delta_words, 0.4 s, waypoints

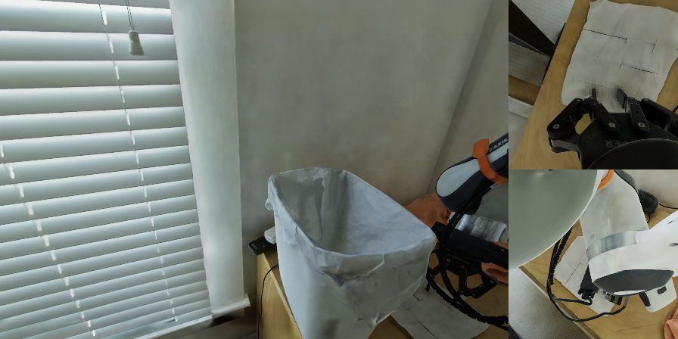R 454 492 375, -23 96 -18, -62 0 78, 46. Camera 506, 0 39 92, 100 1 0

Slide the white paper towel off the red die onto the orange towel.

R right 43 down 8 away 10 tipaway 0 open 1
